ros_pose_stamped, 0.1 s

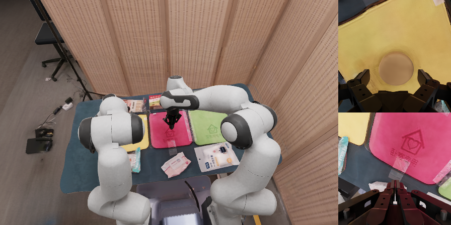R 455 10 165, -36 8 -93, 44 -86 -25, 1. L 527 334 63, 1 -4 -100, -36 -93 3, 85. Camera -138 47 1182, 57 -2 -82, -5 -100 -1
right_pose: {position: {x: 0.4555, y: 0.0104, z: 0.1648}, orientation: {x: -0.949, y: -0.250, z: 0.169, w: 0.089}}
right_gripper: {position: 0.0014}
left_pose: {position: {x: 0.5270, y: 0.3338, z: 0.0634}, orientation: {x: 0.983, y: -0.183, z: 0.009, w: 0.018}}
left_gripper: {position: 0.0846}

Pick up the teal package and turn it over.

right_pose: {position: {x: 0.4298, y: 0.0502, z: 0.1602}, orientation: {x: -0.947, y: -0.284, z: 0.136, w: 0.067}}
right_gripper: {position: 0.0002}
left_pose: {position: {x: 0.4834, y: 0.3435, z: 0.0928}, orientation: {x: 0.984, y: -0.156, z: 0.004, w: 0.085}}
left_gripper: {position: 0.0850}
